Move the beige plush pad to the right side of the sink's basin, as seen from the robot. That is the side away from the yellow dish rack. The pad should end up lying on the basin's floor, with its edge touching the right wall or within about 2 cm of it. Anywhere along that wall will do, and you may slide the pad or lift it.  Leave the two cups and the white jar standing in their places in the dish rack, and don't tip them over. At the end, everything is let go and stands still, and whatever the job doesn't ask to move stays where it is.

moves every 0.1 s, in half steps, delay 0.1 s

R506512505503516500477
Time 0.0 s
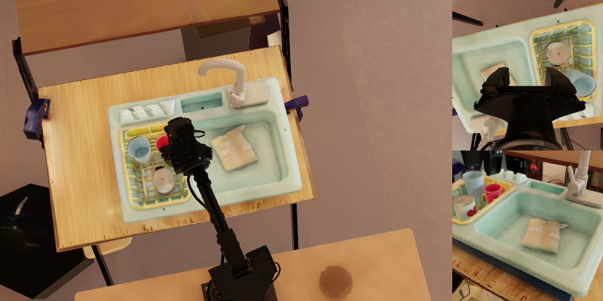C577 R481782309504599489400504502052

R516528512503532500477
R519536515501538499487
R523540516501538499500
R523540516503538500500
R523542513501540499500
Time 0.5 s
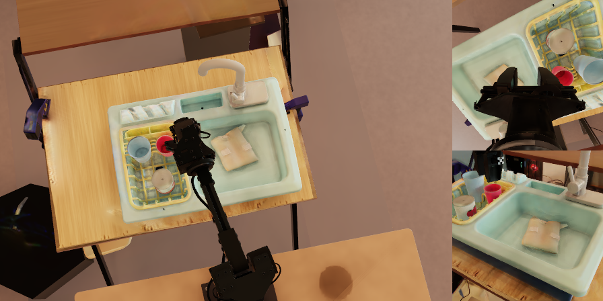C577 R483787312502600493404504527029

R523544513501540499500
R522548512501540499500
R522548512501540499500
R520548511501540499500
R519548509501540499500
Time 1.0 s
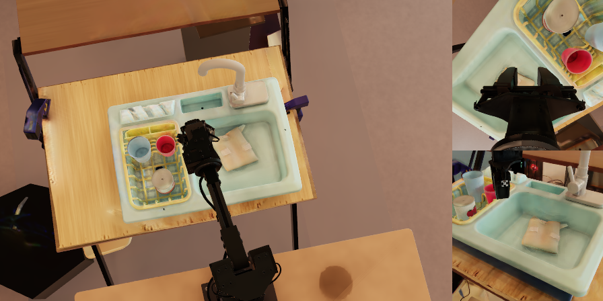C577 R486795315501600498418502557029

R519550506500538500500
R514534502497522500500
R514530502499522499500
R511532505501526499500
R511536502499524499500
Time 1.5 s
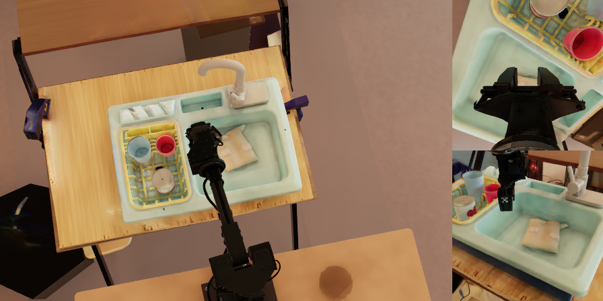C577 R487802317500600501435499576029

R513526501499516499500
R513522501499514499500
R510524501499516499500
R510526501499516499500
R513528501499516499500
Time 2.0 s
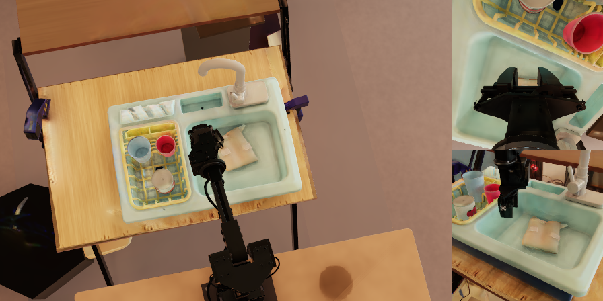C577 R487806317500600502445499584029

R513528501499516499500
R511522500499512499500
R511514500499506499500
R510512498
R511512500
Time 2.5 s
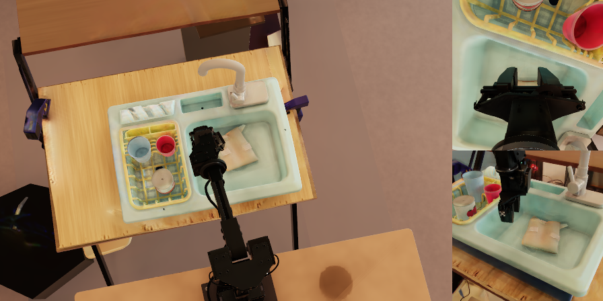C577 R488809318500600502451498587029

R511512500
R511510500
R507508501
R503504500
hold
hold
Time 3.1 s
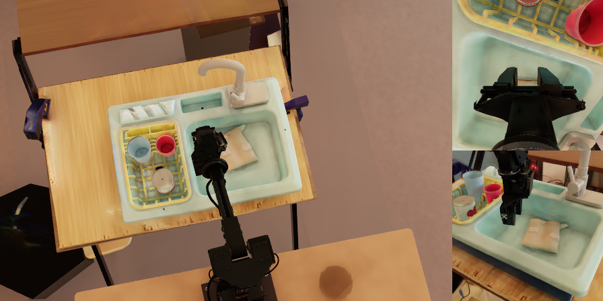C577 R489810318500600501453499588029

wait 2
R503520500500504500500
R504540498500508500500
R506542497499508499500
R506536497
R513520507497504500500
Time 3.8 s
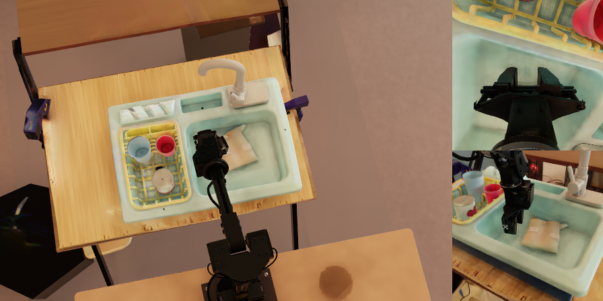C577 R490816318501600502456498590029

R522510512497508500500
R529504522500520500500
R533500526500532500500
R535498530500532500500
R533498526500526500500
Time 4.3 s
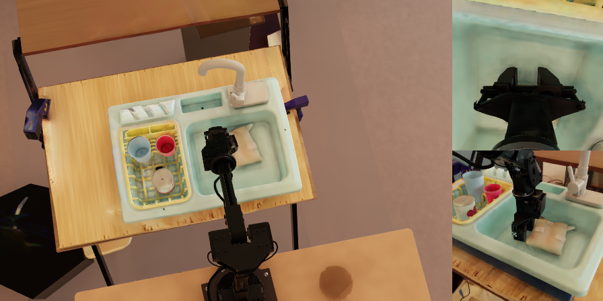C577 R495820321501600501470500595029

R526498516499520501500
R523498508499510501500
R521498506
R517498505
R514496505
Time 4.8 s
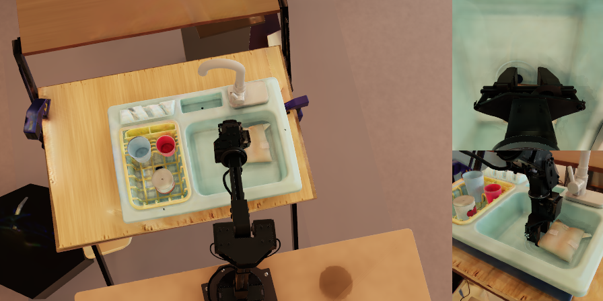C577 R502820324502600501481499598029

R514496502
R514496502
R513498504
R507498501
hold
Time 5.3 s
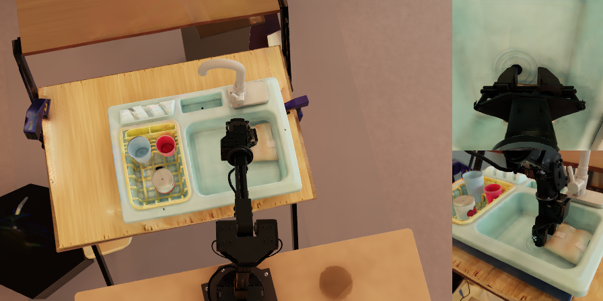C577 R505820325502600501481499598029

R499496501
R499496501
hold
hold
hold
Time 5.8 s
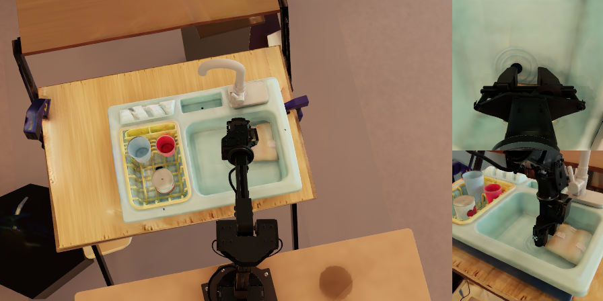C577 R506820325502600501481500598029

hold
hold
R493490499500500500507
R486482498500500500507
R480450498500500500520
R477422498500500500517
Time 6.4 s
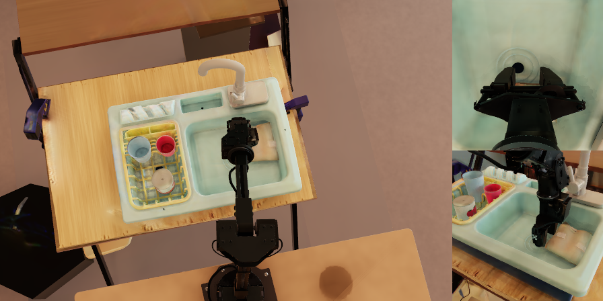C577 R506818324502600497481503598038

R477396504506500500509
R480390503508498500500
R487430502507498501500
R493472502506500500500
R496494499
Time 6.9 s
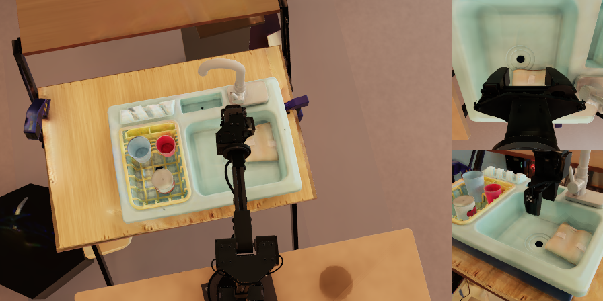C577 R503800325502600499482502598051

R493494499
R493494499
R496496499
R497496500
hold
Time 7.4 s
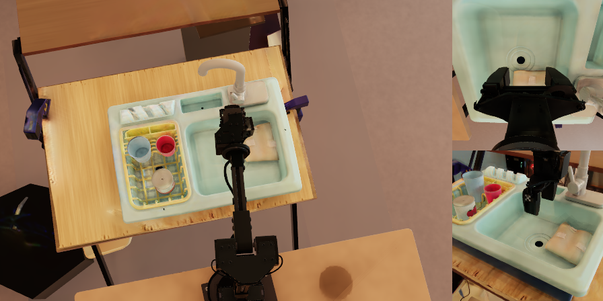C577 R502799325502600498482502598051

hold
hold
hold
hold
hold
hold
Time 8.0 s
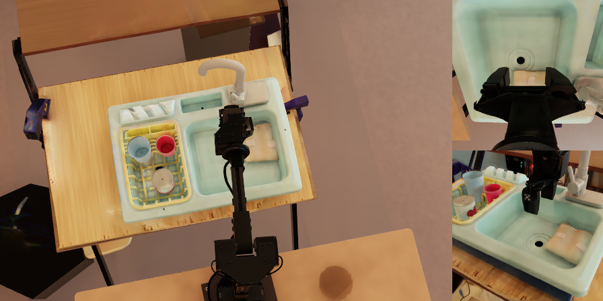C577 R502799325502600499482502598051

hold
hold
hold
hold
hold
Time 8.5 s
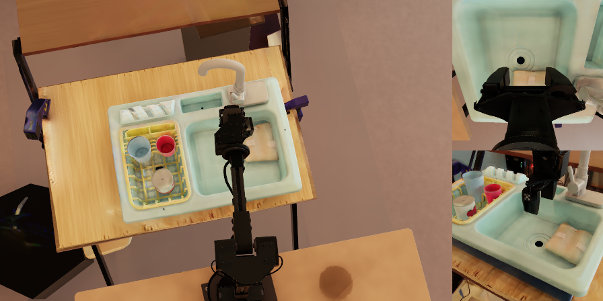C577 R502799325502600499482502598051

hold
hold
hold
hold
hold
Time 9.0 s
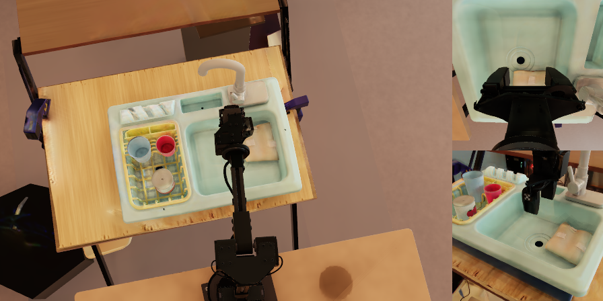C577 R502799325502600499482502598051

done
